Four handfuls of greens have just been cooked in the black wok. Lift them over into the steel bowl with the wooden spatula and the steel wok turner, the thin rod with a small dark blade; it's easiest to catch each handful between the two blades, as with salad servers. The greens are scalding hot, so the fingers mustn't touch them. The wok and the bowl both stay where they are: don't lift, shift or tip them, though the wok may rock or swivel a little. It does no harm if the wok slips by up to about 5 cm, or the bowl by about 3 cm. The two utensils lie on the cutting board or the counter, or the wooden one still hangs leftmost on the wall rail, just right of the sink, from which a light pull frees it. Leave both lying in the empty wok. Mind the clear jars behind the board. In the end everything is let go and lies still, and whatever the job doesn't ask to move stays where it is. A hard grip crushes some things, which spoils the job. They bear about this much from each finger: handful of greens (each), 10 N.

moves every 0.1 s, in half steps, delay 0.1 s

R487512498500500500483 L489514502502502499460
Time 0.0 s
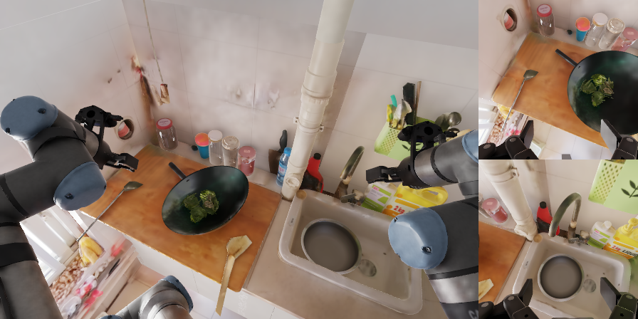C545 R605628362503586551600502492088 L424633375504589546600500491087

R472522496500502500483 L480528505502504499460
R438550491500502500483 L454564509506508499460
R407574486 L432592516508510498490
R379596478500504500491 L409622520512514497467
R359612473500506500500 L395642524514516496482
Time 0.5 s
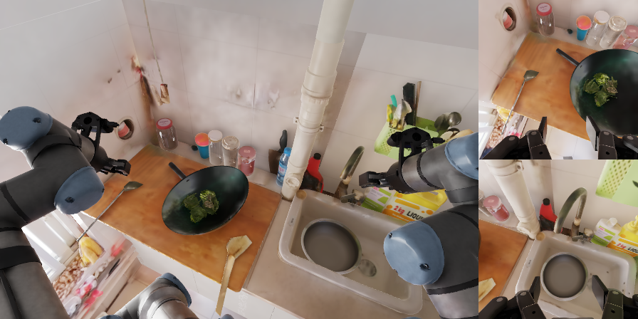C545 R599633361503586551600502492071 L419639376506588548599500488051

R348620466500508500500 L386654525514518496491
R342624463500508500500 L382660525514518496491
R340624457502508499500 L379664525516518495500
R338622454502508499500 L379664525517518497500
R339620448502508499500 L379666525517518497500
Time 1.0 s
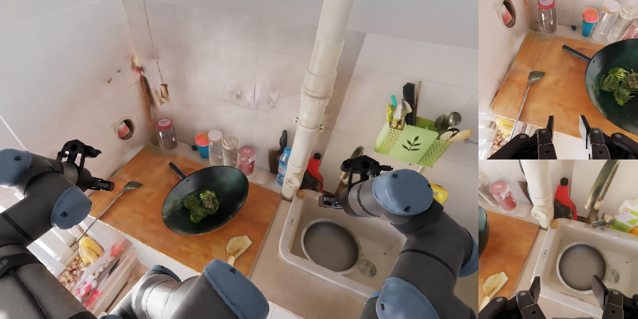C545 R576651356505586550599502488071 L402662380512584553598499479038

R339620444502508499500 L379666525517518497500
R341620440502508499500 L381666524516518495500
R341620435502508499500 L381666524516518495500
R342620433502508499500 L382666525516520495500
R342622430502508499500 L382666525514520496500
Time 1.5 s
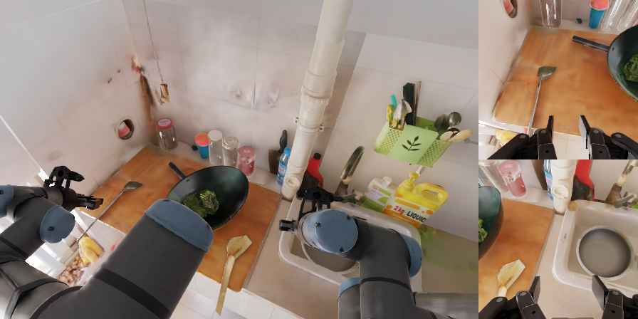C545 R549671347508586550599501483071 L382689384520579559595499469038

R343622427500508500500 L384662524514518496500
R345624426500508500500 L388658524514518496500
R346626425499508498500 L404632519512514497500
R349628426499508498500 L421608516511512498500
R352630426499508498500 L448574511509508499500
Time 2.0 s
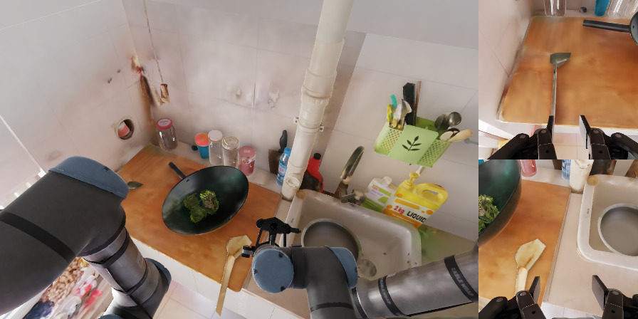C545 R528688337510586550598501479071 L367710387527574561592499461038

R352632426500508500500 L466546506504504500500
R357632430500508500500 L482524504
R361630433500508500500 L489512502
R384610444500506500500 L494504501
R405590455 L496502500
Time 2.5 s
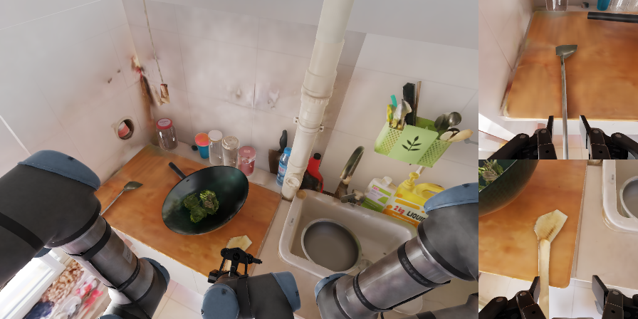C545 R504709326513586550597500475071 L362717388529573562591500459038

R435562470
R460538480
R477520489
R487510494
R493504497
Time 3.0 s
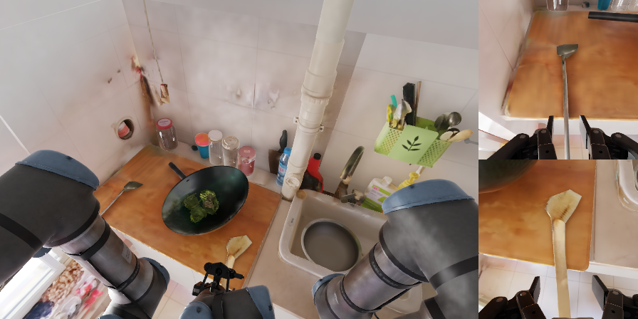C545 R497716323513586549597500474071 L361718388529573563591500459038

R496502498
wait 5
R501508502503502498500 L503508501
R502516503506502499500 L504516502
R505536509514500496500 L506536506
R507554512520500495500 L508554509
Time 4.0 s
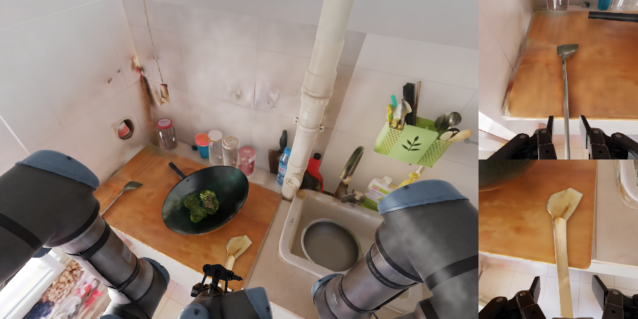C545 R496717322513586550596501473071 L361718389528573563591500459038

R509568515524498493500 L510568513
R509576515527498491500 L512574512
R508570514524498493500 L511570510
R507564512519500493500 L510564508
R505552509512500497500 L507552507
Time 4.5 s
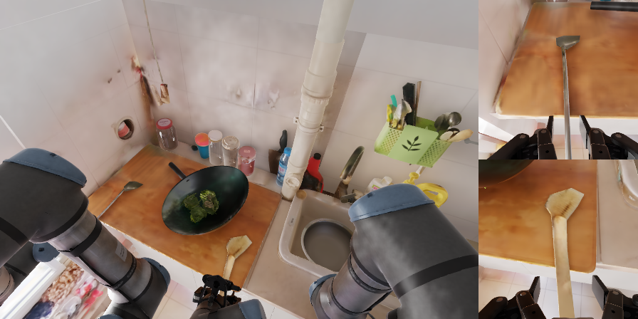C545 R497726324516579560597500474071 L362727390528573563591500459038

R504542507508500498500 L506544506
R503532505 L505534504
R504524502 L504526502
R503516501502500499460 L503518501502502499462
R503510501500500500460 L503512501502502499462
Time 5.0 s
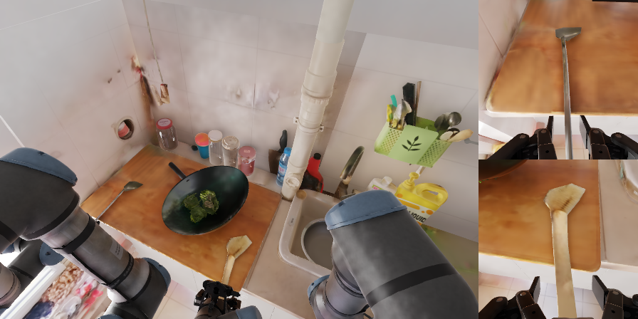C545 R497732325517576563597500474071 L363733391528573563591500459038

R503506501500500500460 L503508501500502500462
R503502501 L500504500
R504502502500500500460 L500504500500500500478
R504502502500500500460 L500502500500500500490
R501502502500500500460 L500502500500500500490
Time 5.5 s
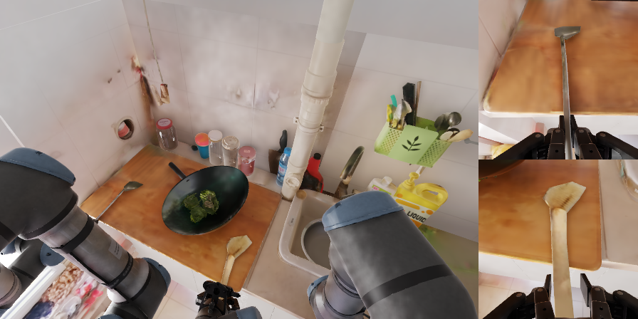C545 R497733325516576563597501474042 L363734391529572563591500458010

R503500501500500500460 L500502500500500500490
R506490499500500500460 L502494499
R510480496 L501486497
R521454492 L501464497
R528432488 L498444497
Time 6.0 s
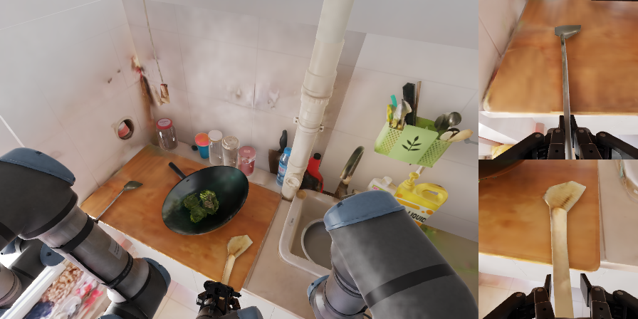C545 R498733325516576563597501474042 L363734391529572563591500458010

R537410484 L498426497
R542396481 L495414496
R544392480 L497410495
R544390480 L497410495
R538406482 L498422497
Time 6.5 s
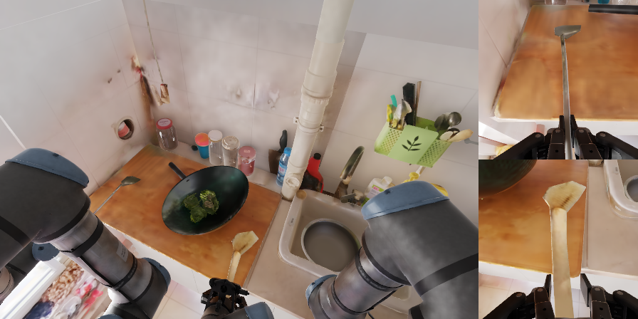C545 R503720323517576563597501474042 L363723390529572563591500458010

R531422486 L498436497
R523446491 L499456498
R513466494 L499472498
R508480498 L497484499
R502490499 L498490501
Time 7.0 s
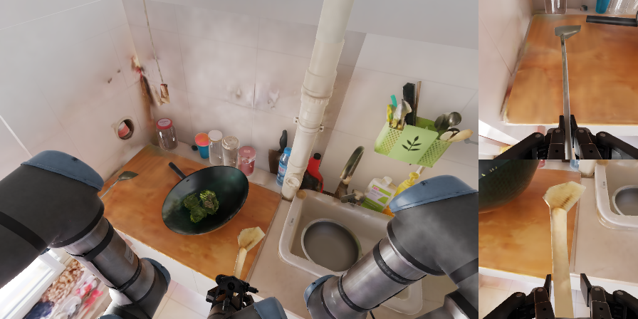C545 R507709321517576563597501474042 L363715390529572563591500458010

R500494500 L498494501
L500494500
L500496500
hold
hold
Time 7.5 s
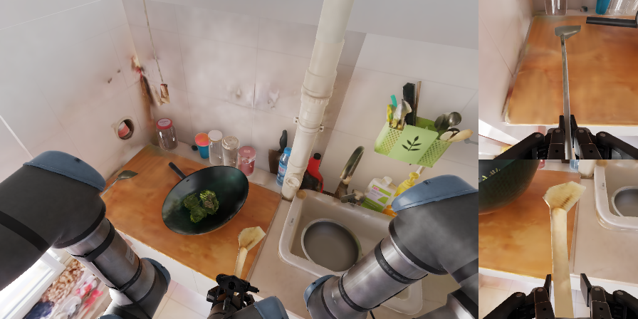C545 R508708321516576563597501474042 L363714390529572563591500458010

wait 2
R514486503499496498490 L508494505498504501490
R525472506496494498490 L516486511497508502490
R555434513491486496490 L539464525491516505490
R581404521487478494490 L558444537488526507490
R603370531481470493490 L574426548482534509490
R617348539477462493490 L587414555478542511490
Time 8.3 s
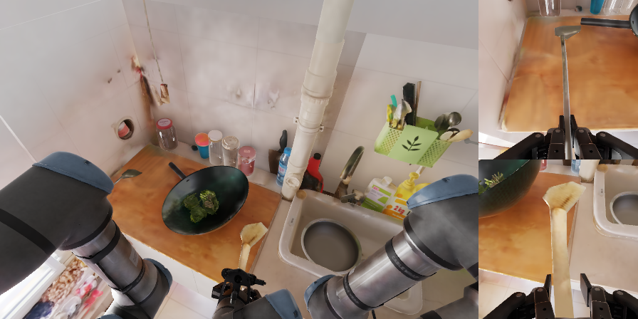C545 R513701322514578561598499479042 L367710392531575559588500453010

R616332548471452492490 L595408559475550513490
R614322557466444490490 L599406562472556515490
R596326568460434489490 L597410558470562516490
R569364556467444492490 L574432544476548515490
R553368564464438491490 L572436541476552515490
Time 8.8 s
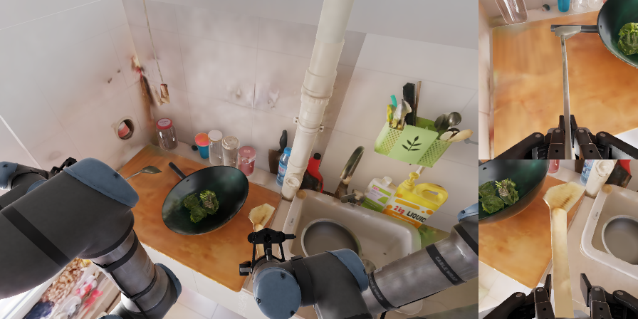C545 R530675330503587548599492508042 L381696402539584537571498430010

R533402550474452495490 L552458527482538509490
R515408563467444492490 L553460529478544511490
R505432553475454494490 L539472521484534508490
R493428572466440490490 L545470524478542511490
R475438593459428490490 L546472526475550513490
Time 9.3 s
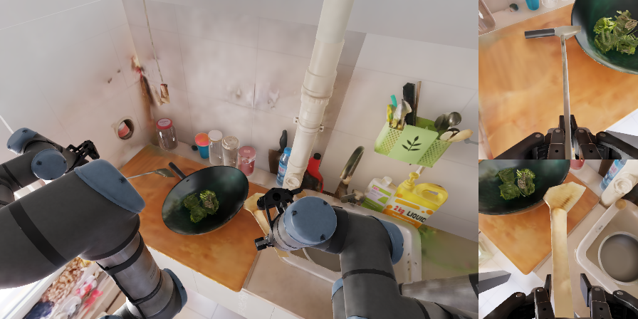C545 R533661338496594533593491536042 L389689406540590520555493417010

R462446615449416486490 L552470527470558516490
R448466637442406486490 L553474529467566518490
R438486655440400485490 L554478528465570519490
R434512672437398485490 L552482527465572519490
R434532683435396486490 L552488527464572517490
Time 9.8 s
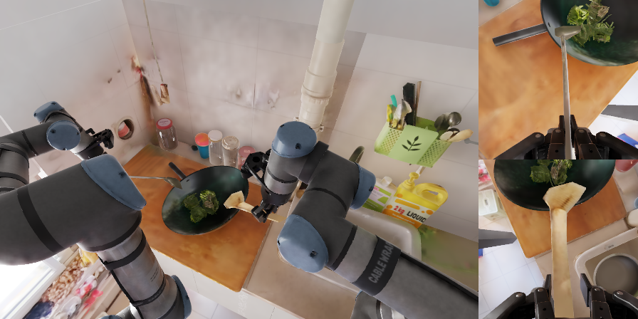C545 R527654356496600504567499575042 L396685410534594493528483406010

R442552693435398486490 L551492525464570517490
R450568699435400486490 L549494526464568517490
R464580698438406486490 L542496523470558516490
R473586694442410486490 L536498520475548513490
R485578664452426490490 L524500513484532508490
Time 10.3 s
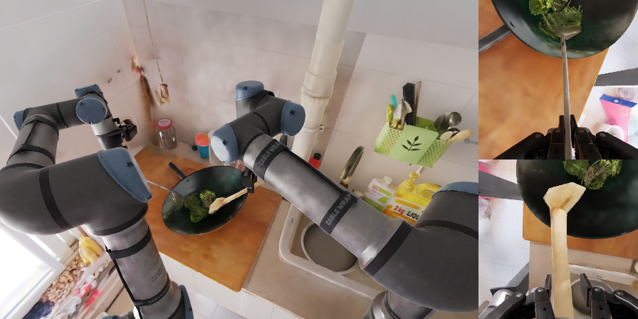C545 R519660382509597475526521594042 L403684414520593469500468405010

R492568633462440491490 L515502509490520504490
R498548588474460495490 L508502505495510503490
R500532554484476496490 L504502502498506501490
R501520528492488498490 L503504501
R501512513496494498490
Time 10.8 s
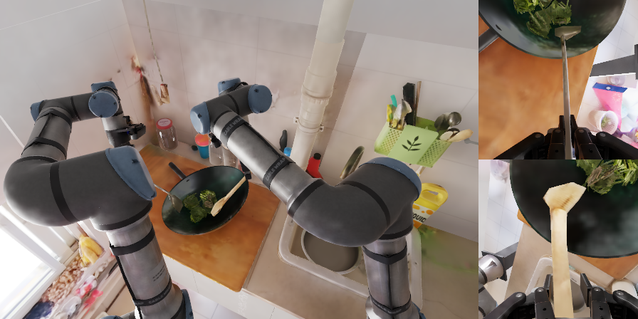C545 R517669401522590462500539592042 L405684415513592462491463407010

R501508506
R502504503
hold
hold
hold
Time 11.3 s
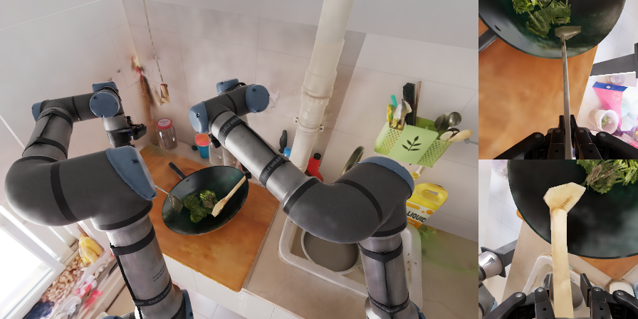C545 R517670402524589462499540592042 L405684415513592462490463408010

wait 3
R498506497500502500490 L503506505498500501490
R497512495500504500490 L505516509497502499490
R495524491500508500490 L514536519496508500490
R493536488500512500490 L520554530494512501490
R492544484500514500490 L525570534492514502490
R491552482499514498490 L529578536491516501490
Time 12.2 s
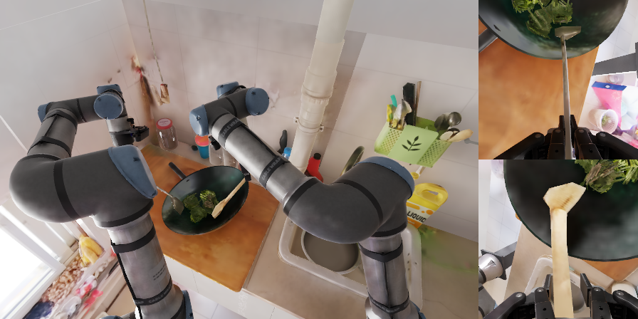C545 R517674401523589461502540592042 L407689417512591460487461409010

R490552483502512499490 L526574527493514500490
R488552484503510501490 L523568519496510498490
R484550489506508506490 L521556511502506496490
R481550493510506508490 L519546505507502493490
R478546499513506513490 L522540501510500489490
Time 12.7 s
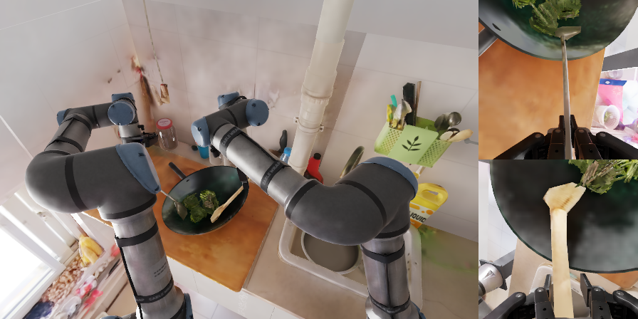C545 R516681399520590461507539592042 L410699420510590457482459410010

R475544501514504515490 L523534500513498487490
R476538503514504515490 L522528498512496485490
R476534503514504515490 L524526497512496485490
R480526503510502513490 L521520496509496488490
R483520503508502509490 L517516497505496490490
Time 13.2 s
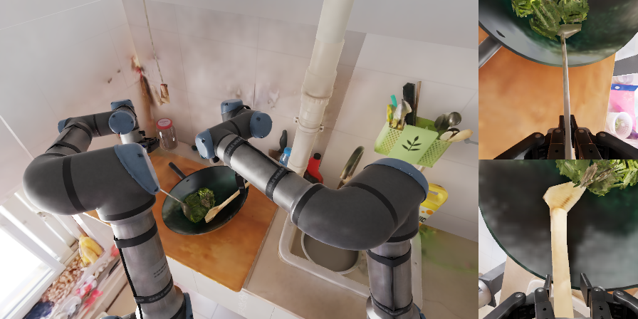C545 R513688399513593466507533594042 L414704420516591462481465408010

R488510500507502507490 L511508495506498494490
R491504496506500506490 L507500496506498494490
R495492489510500505490 L504488491513500494490
R498484482516500507490 L501476486520500495490
R500476474521500508490 L499464479528500492490
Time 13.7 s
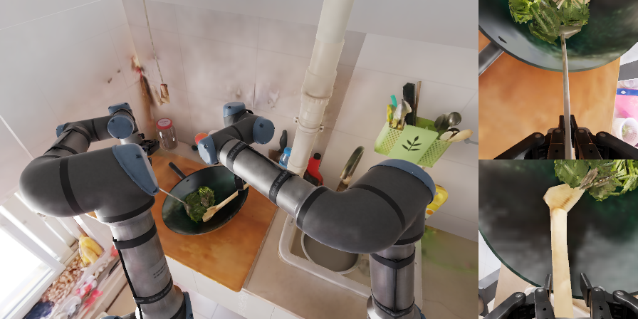C545 R511690399509595470507530595042 L416706419520592466480469407010

R502470468526502508490 L498456473535500493490
R502468466529502508490 L497452472539500490490
R504466465529502508490 L496450470539500490490
R505472469525500506490 L496456474534500491490
R503476475522500505490 L496464479529500494490
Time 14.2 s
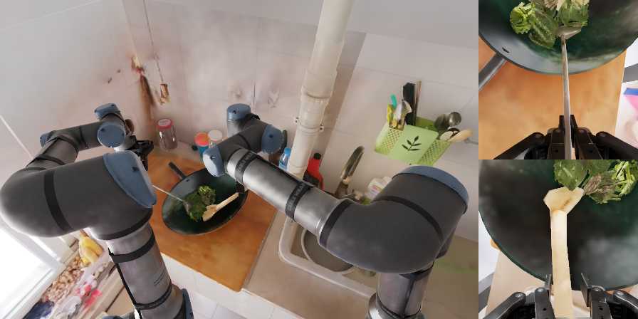C545 R512686395505598482507517598042 L415700416525595481480486403010

R501484483514500503490 L499474487520500495490
R500490488508500502490 L499482491512500497490
R499492494 L500488496506500499490
R498496497 L499492498
R499496498 L500496500
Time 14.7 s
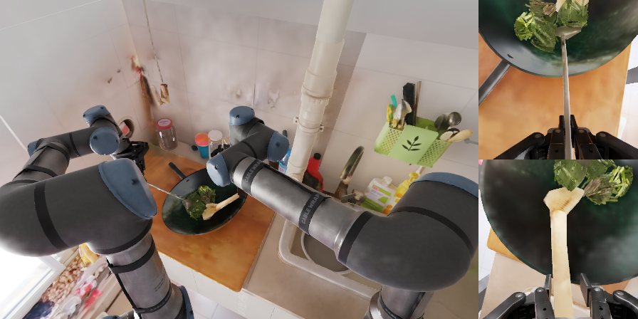C545 R512684392504599489507511599042 L415697413527596491479496402010

hold
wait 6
R506486494 L505484497
R511472491 L512470493
R528438481 L532432483501500502490
R542406469501502502490 L548398475502502503490
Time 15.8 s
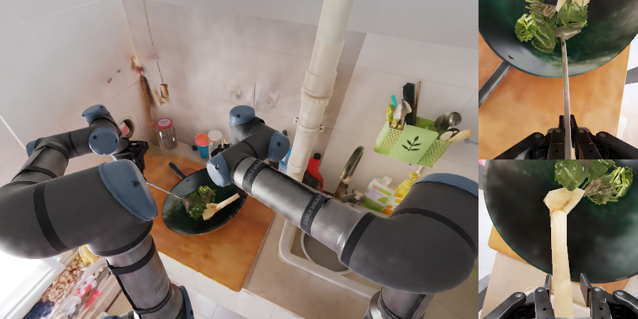C545 R513682392504599489506510599042 L416695413527596491479497402010

R560380461 L567370468503502505490
R574364452501504502490 L580352463503504505490
R588358449 L596346458502504508490
R598358445501506502490 L607346456502504508490
R613368443501506502490 L623354455502504508490
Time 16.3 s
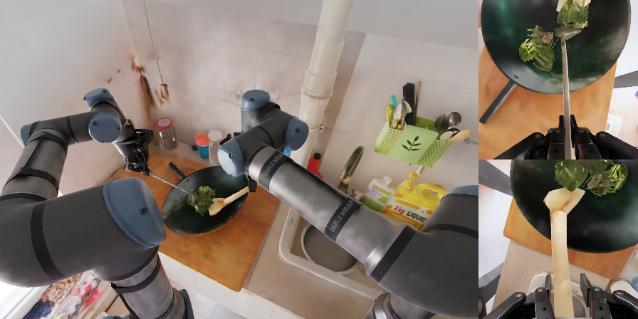C545 R522665386503599490507510599042 L426676409525597492478498402010

R622378442501506502490 L632362455502506508490
R635396441501506502490 L646378455502506508490
R646412439501506502490 L658394455504506510490
R656438440501506502490 L670418457504506510490
R666462441501506502490 L679438459504506510490
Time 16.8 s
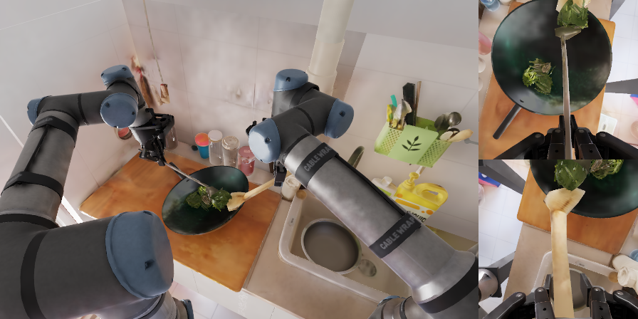C545 R540647377502599490510510599042 L446657402520598493476498403010

R672490444501506502490 L685466462504506510490
R674512447501506502490 L689488464504506510490
R675536452501506502490 L689512469504506510490
R674554455501506502490 L689532471504506510490
R672572458501506502490 L686554475504506510490
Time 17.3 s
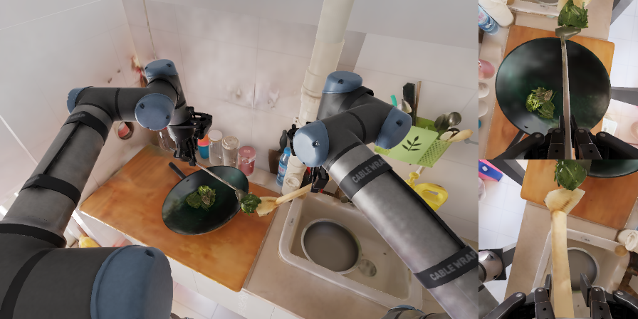C545 R565646369501600490513509599042 L474652397515599495473499404010

R669586462499506503490 L685570476504506510490
R664600465499506503490 L680584479504506510490
R662608469499506503490 L676594481502506508490
R657618470501506502490 L673604484502506508490
R654624472501506502490 L668612484502506508490
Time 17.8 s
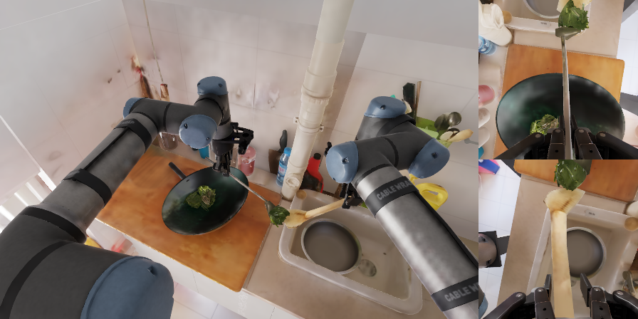C545 R593660364499600490516510598042 L503663394510599496469499405010

R650630474 L663618487502506508490
R647634476501506502490 L660624486502504508490
R644638478 L657628488502504508490
R642642479 L654632491502504508490
R639646478500504500490 L651636490501504506490
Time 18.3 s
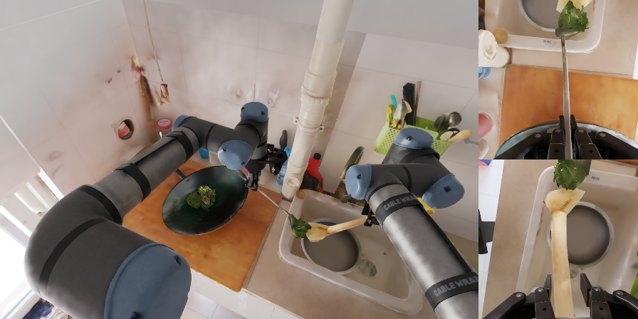C545 R613678361498600491518509598042 L525679392507600497467500406010

R637648479 L648636494501504506490
R631650481500504500490 L643638492501504506490
R627650481 L637638494501504506490
R606642485501504502490 L613632494501504506490
R586634487 L593626495
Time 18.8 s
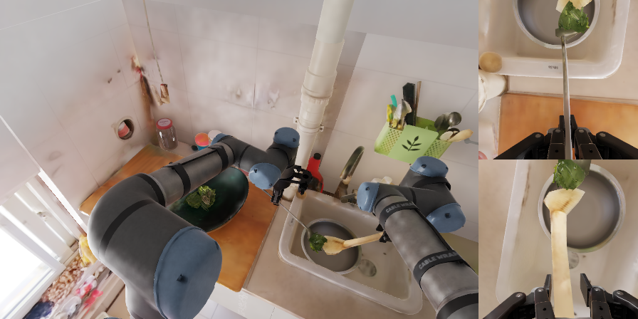C545 R633699358497600491520509598042 L547699391503600498465499406010

R557610489500504500490 L562608497
R535590493498502497490 L537592499
R517554494496502493490 L517560501502500503490
R508526498494500487490 L501536502501500506490
R502498499492500484490 L494514501502500508490
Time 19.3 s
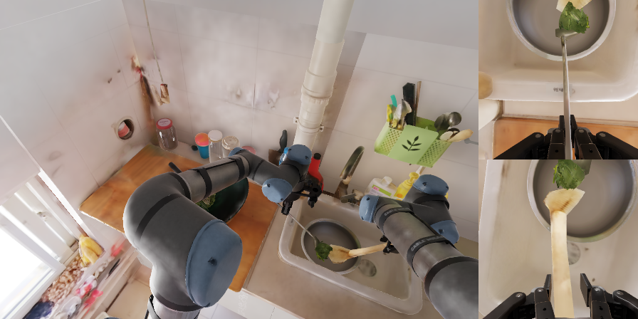C545 R642715357499600491522509597042 L556714391501600499464499407010

R497480499493500481490 L488498503504500510490
R497470499492500479490 L488488503504500510490
R496462500492500479490 L486482504504500510490
R497464502494500483490 L489482505502500508490
R498470501495500484490 L490482504501500506490
